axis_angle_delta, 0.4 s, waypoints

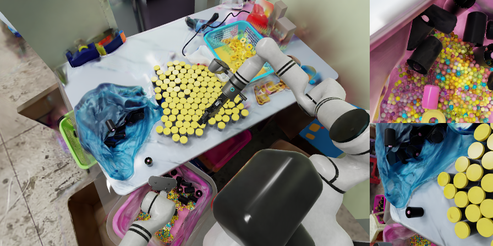R 334 -202 148, 11 68 -72, 1 -73 -69, 26. L 217 112 -86, -1 -2 -100, -79 -62 2, 39. Camera 127 98 838, 32 -31 -89, -70 -72 0

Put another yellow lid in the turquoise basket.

right position: -3.4 12.9 -1.4; rotation: 0.87 0.29 -0.39 13.3; gripper: 2.6
left position: 2.4 7.8 5.4; rotation: -0.53 0.17 -0.83 20.7; gripper: 1.7
